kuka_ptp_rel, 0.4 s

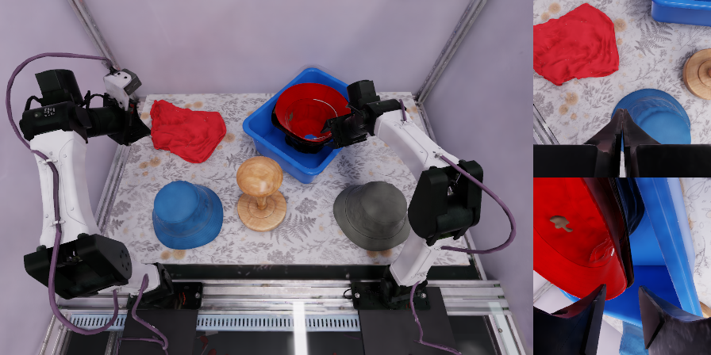R joints 13 105 88 -45 -4 84, 430 -157 161, 47 17 -87, -82 -28 -50, 34. L joints 19 83 94 -63 44 38, 339 321 314, 66 -48 -58, -58 -81 1, 0. Camera -123 12 859, 51 2 -86, 0 -100 -2

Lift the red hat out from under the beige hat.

R: PTP_REL {A1 0.04, A2 1.95, A3 1.86, A4 -0.05, A5 0.12, A6 -0.06}
R: GRIP(34.9)
